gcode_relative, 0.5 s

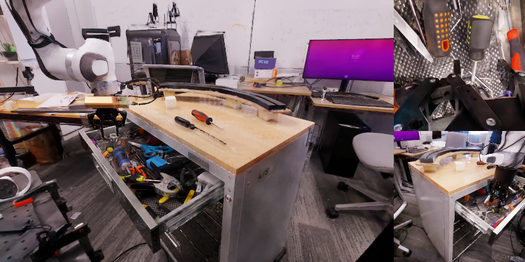R 444 251 -63, -4 5 -100, -92 40 5, 46. Camera 177 -492 263, 66 64 -40, 69 -72 0

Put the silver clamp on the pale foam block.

G91 G1 X21.5 Y32.9 Z-4.4 A0.2 B-1.3 C2.5 S44.9
